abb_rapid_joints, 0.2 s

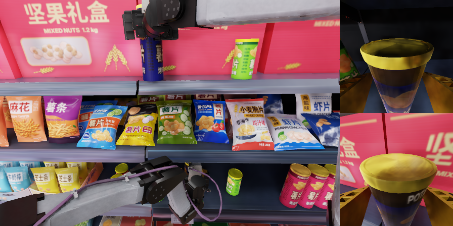R joints 52 103 104 -4 37 1, 402 77 424, 96 27 -5, 27 -96 1, 92. L joints -50 194 119 72 -50 -2, 468 -76 -189, 100 0 -5, 0 -100 -2, 93. Camera -132 -6 385, 91 5 -40, 4 -100 -2
T_ROB_R: MoveAbsJ [52.1,102.7,103.6,-4.0,36.6,1.3], vmax, fine, tool0;
T_ROB_R: g_MoveTo 92.5;
T_ROB_L: MoveAbsJ [-49.5,194.4,118.7,71.6,-49.6,-2.3], vmax, fine, tool0;
T_ROB_L: g_MoveTo 92.6;

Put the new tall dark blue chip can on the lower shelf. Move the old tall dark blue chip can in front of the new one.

T_ROB_R: MoveAbsJ [52.1,102.7,103.6,-4.0,36.6,1.2], vmax, fine, tool0;
T_ROB_R: g_MoveTo 92.1;
T_ROB_L: MoveAbsJ [-49.6,194.3,118.9,71.9,-49.7,-2.4], vmax, fine, tool0;
